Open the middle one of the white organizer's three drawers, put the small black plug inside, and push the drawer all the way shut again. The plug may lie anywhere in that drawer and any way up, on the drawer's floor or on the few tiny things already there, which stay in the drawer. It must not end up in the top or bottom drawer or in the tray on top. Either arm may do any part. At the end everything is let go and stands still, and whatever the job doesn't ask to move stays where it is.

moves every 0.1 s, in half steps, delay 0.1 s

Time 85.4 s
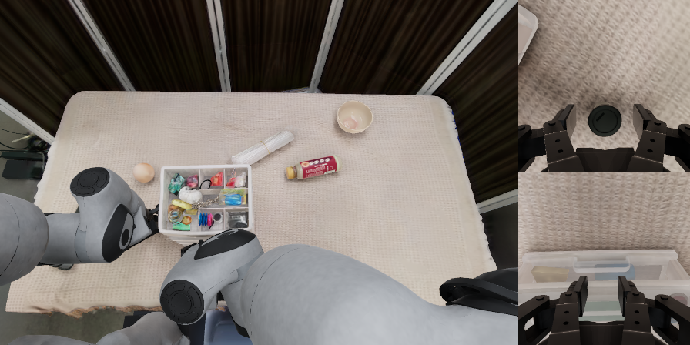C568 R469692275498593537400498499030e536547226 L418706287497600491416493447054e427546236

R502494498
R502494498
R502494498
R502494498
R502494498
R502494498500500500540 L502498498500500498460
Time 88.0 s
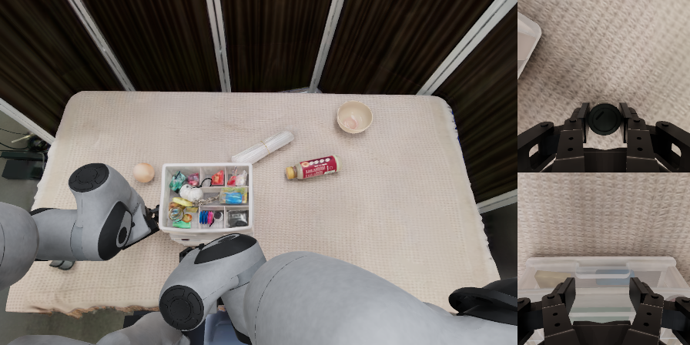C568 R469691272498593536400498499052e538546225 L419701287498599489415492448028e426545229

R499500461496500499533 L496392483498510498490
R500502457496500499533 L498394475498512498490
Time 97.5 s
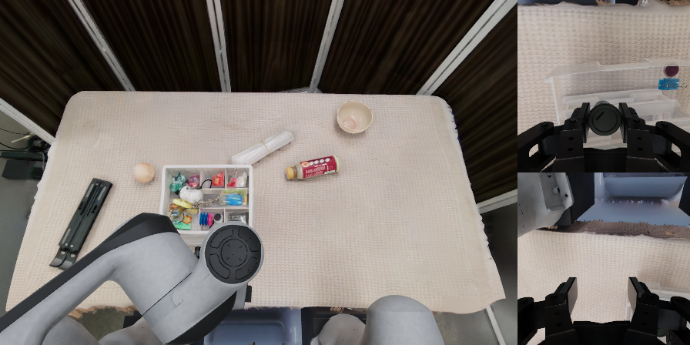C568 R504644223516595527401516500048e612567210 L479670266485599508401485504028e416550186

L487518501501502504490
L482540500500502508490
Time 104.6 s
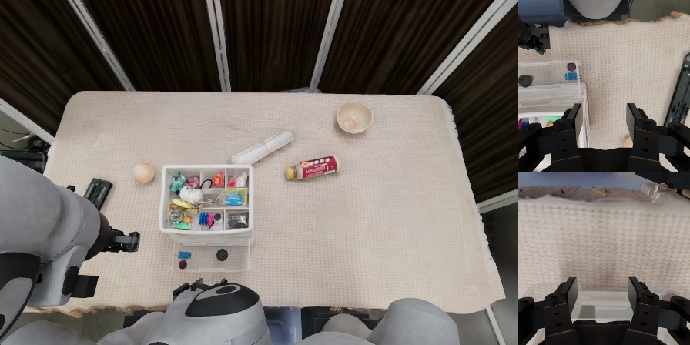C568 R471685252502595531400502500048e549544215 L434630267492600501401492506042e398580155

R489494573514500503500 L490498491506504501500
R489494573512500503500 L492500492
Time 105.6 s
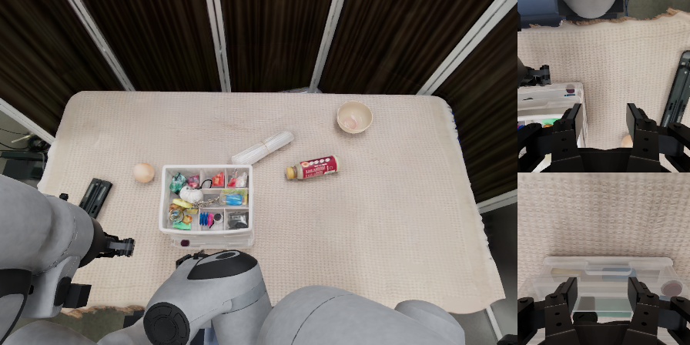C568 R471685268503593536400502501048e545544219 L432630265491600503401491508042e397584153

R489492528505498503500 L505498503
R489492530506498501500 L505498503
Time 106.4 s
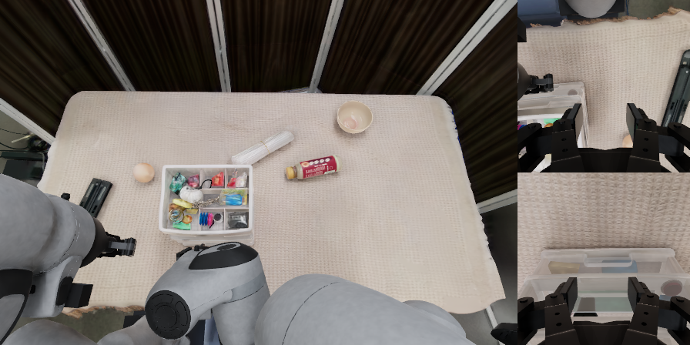C568 R470685271503593537400502502048e544545220 L433630266491600504401491508042e395584153

R490492516506496501500
R491494512
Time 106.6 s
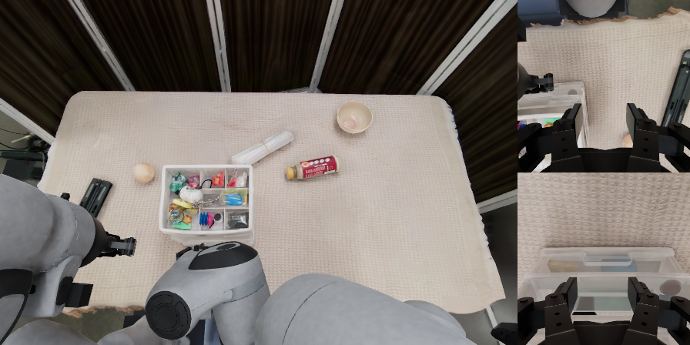C568 R470684272502593538400502501048e544545220 L433630266492600504401491508042e395584153

R492496508
R495498503502500502495
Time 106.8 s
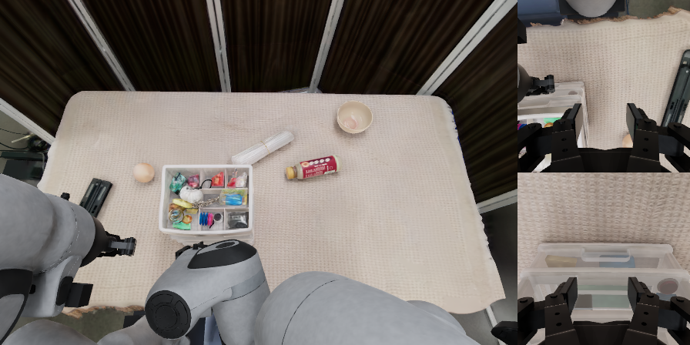C568 R470684273502592538400502500048e544545220 L433630266492600504401491508042e395584153

R495498503500500502495
R497498503
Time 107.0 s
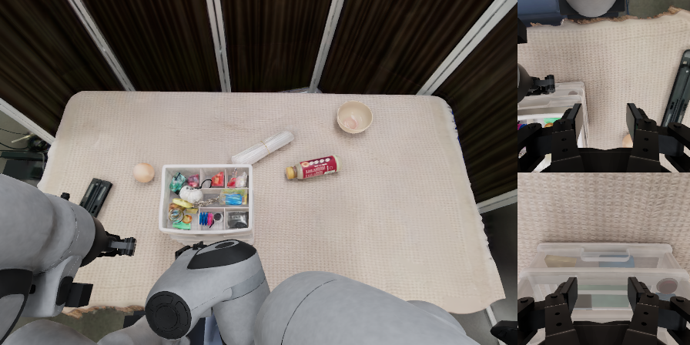C568 R469684273501592539400501500046e544545220 L433630266492600504401491508042e395584153

hold
hold
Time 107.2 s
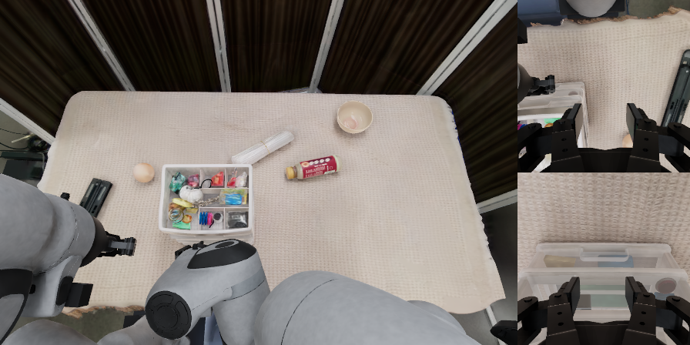C568 R469684273501592539400501500044e544545220 L433630266492600504401491508042e396584154

hold
hold
hold
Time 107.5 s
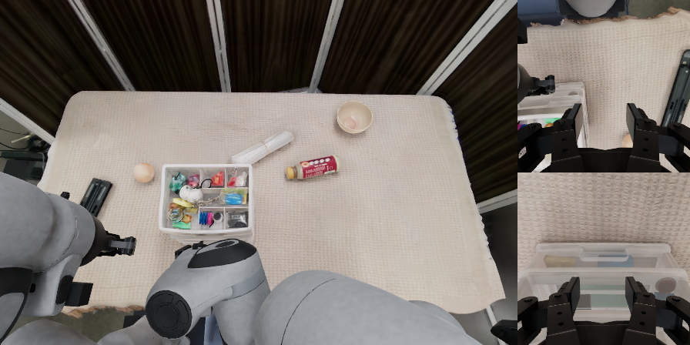C568 R469684273501592539400501500044e544545220 L433629266491600504401491508042e396584154

hold
hold
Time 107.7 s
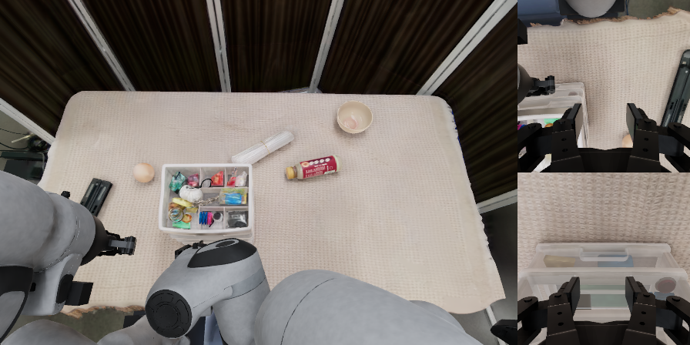C568 R469684273501592539400501500044e544545221 L433629266491600503401491507042e396583154

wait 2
R501498488
R499496475496500499500
R499478452494500499500
R499460430490500498500
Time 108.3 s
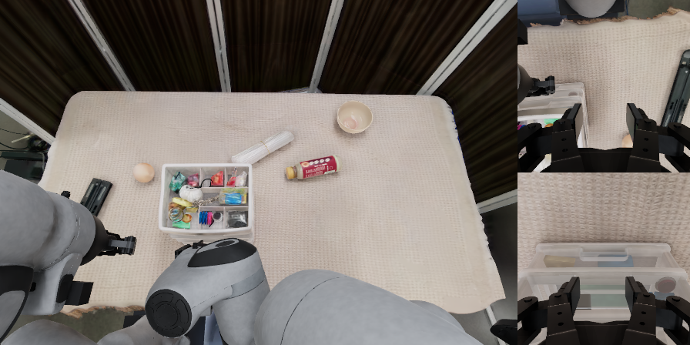C568 R469684273501592538400501501044e544545220 L433629266491600503401491507042e396583154

R501438422490500498500
R510420422492500498500
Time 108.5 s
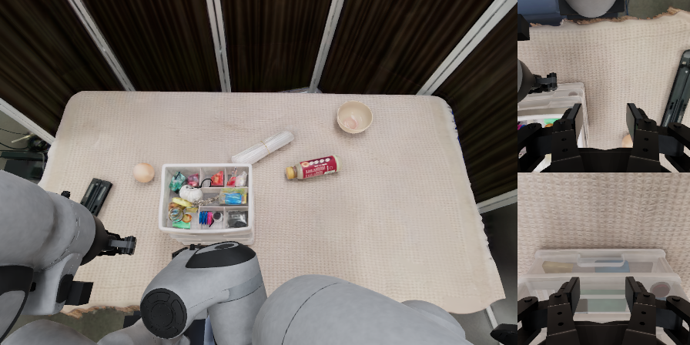C568 R467683270501594535400501501044e545544219 L433629266491600503401491507042e396583154

R517424436
R524436448
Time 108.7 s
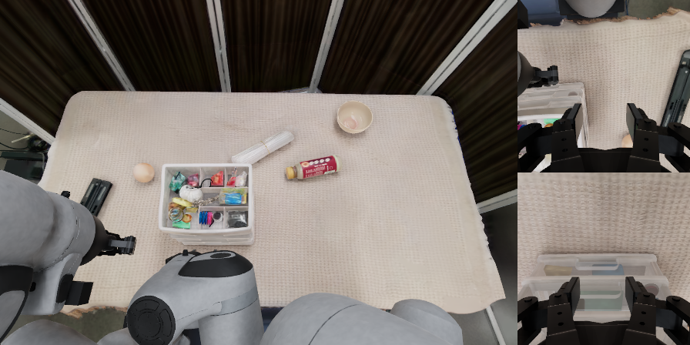C568 R466678267501594534400501501044e548544217 L433629266491600503401491507042e396583154

R528462457
R531484462
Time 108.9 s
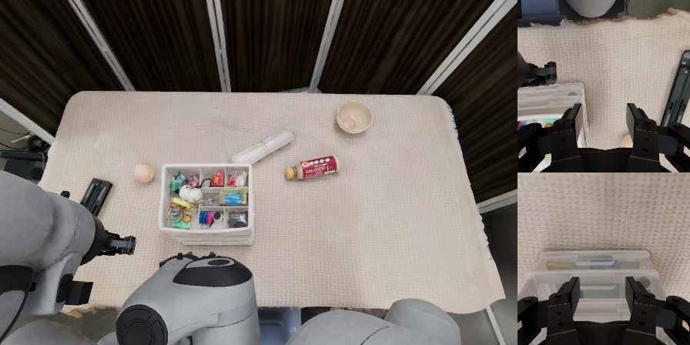C568 R465673265500594534400500501044e553544215 L433629266491600503401491507042e396583154

R532496466495500497500
R530502466495500497500
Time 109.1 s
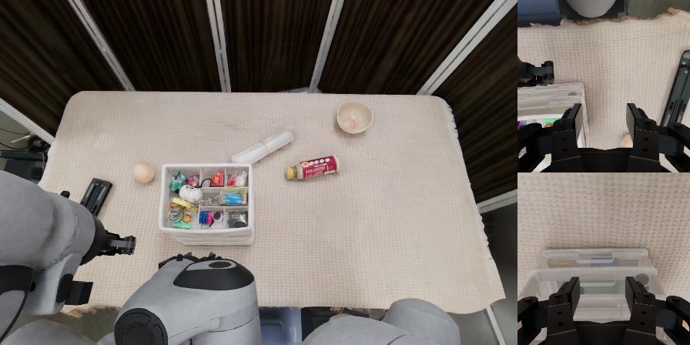C568 R465671265500594534400499501044e555543214 L433629266491600503401491507042e396583154

R528500467495498497500
R523496472
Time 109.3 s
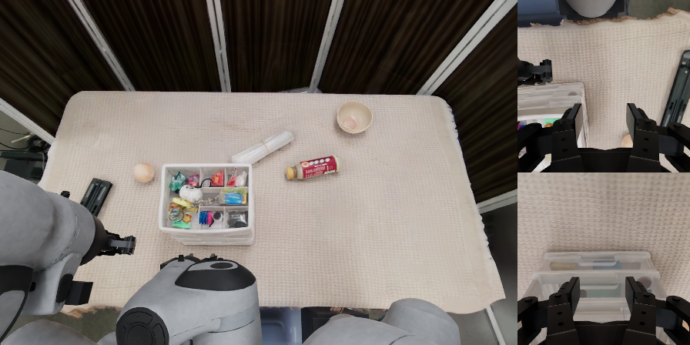C568 R466672264501594533400500501044e555543214 L433629266491600503401491507042e396583154

R517492481
R510492490
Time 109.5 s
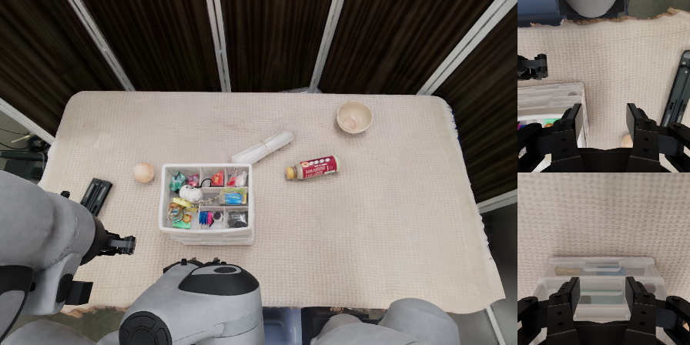C568 R468672261501595532400501501044e557543213 L433629266491600503401491507042e396583154

R505494497
hold
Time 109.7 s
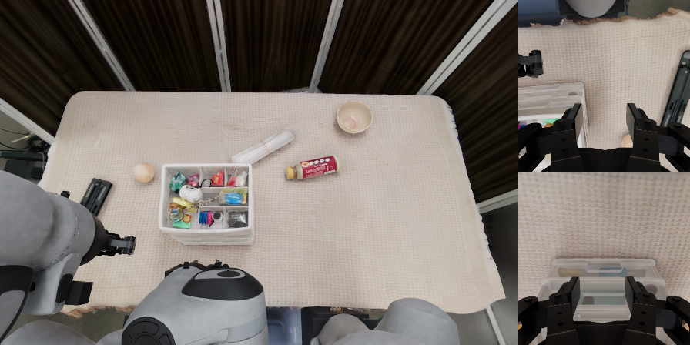C568 R469671260501595532400501500044e559544212 L433629266491600503401491507042e396583154

R497502503
R495504503
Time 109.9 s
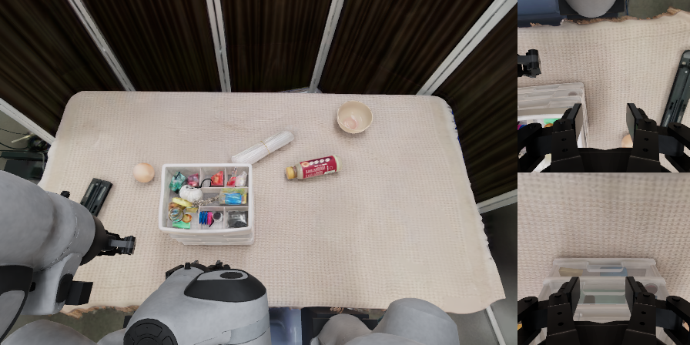C568 R470671260500595532400500500044e560544212 L433629266491600503401491507042e396583154

R495506503
R495506503
R495506503
R495506503
R495504503
R495504503
R495504505
R495504505
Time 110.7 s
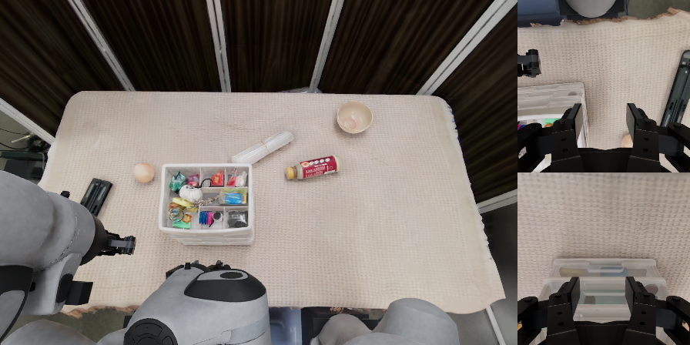C568 R470671260501595532400501500044e560544212 L433629266491600503401491507042e396583154

R493502505
R493500505
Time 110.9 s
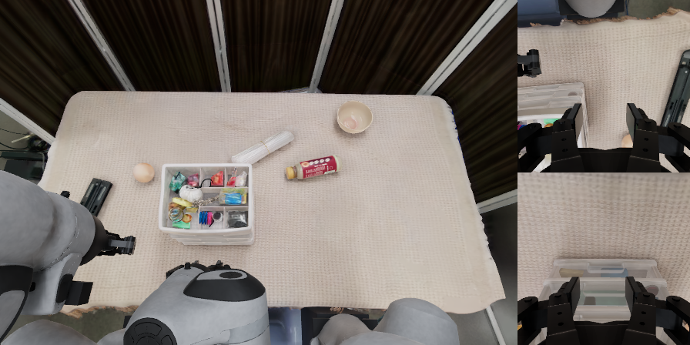C568 R470671260501595532400501500044e559544212 L433629266491600503401491507042e396583154

R495498503
hold
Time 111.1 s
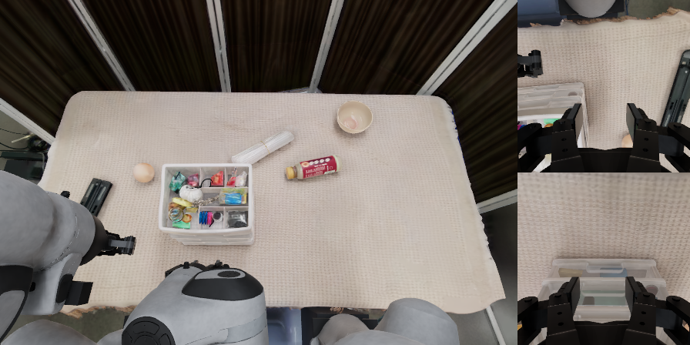C568 R469671260501595532400501500044e559544212 L433629266491600503401491507042e396583154

hold
hold
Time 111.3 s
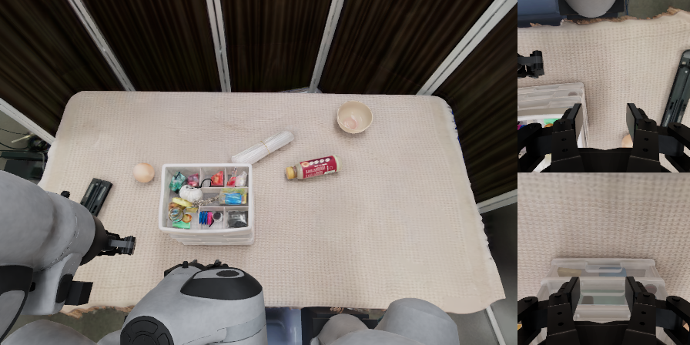C568 R469671261501595532400501500044e558544213 L433629266491600503401491507042e396583154

hold
hold
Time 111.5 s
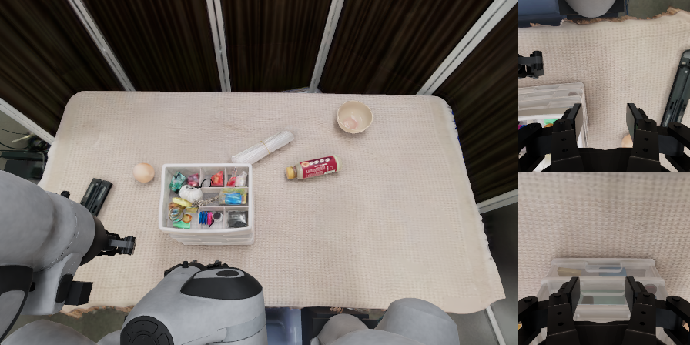C568 R469671261501595532400501500044e558544213 L433629266491600503401491507042e396583154

hold
hold
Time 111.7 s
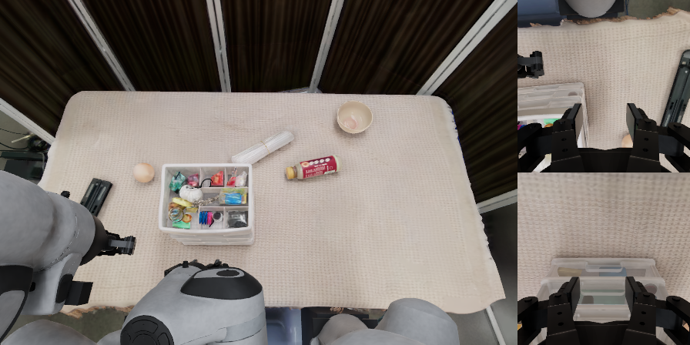C568 R469671261501595532400501500044e558544213 L433629266491600503401491507042e396583154

hold
hold
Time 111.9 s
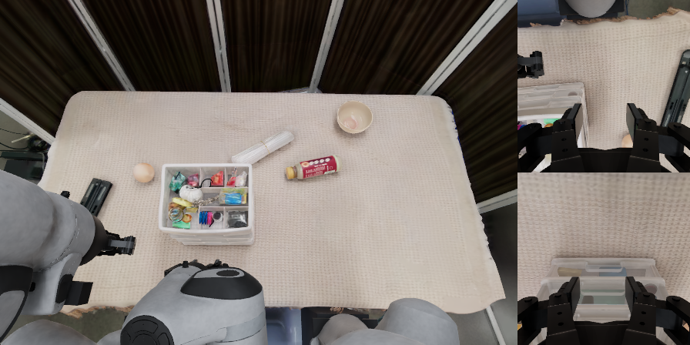C568 R469671261501595532400501500044e558544213 L433629266491600503401491507042e396583154

hold
hold
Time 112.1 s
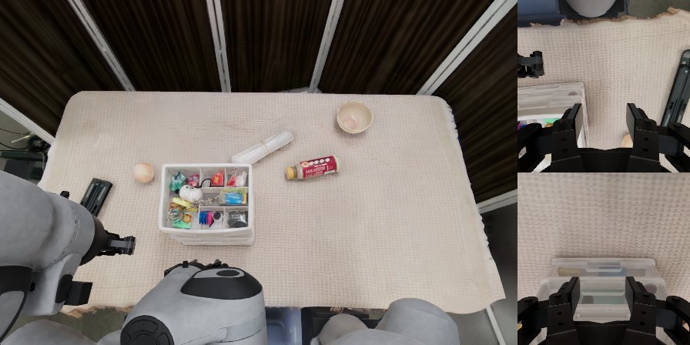C568 R469671261501595532400501500044e558544213 L433629266491600503401491507042e396583154

hold
hold
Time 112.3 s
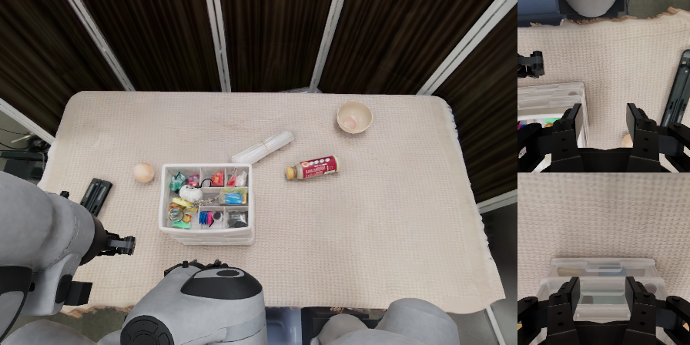C568 R469671261501595532400501500044e558544213 L433629266491600504401491507042e396583154

done
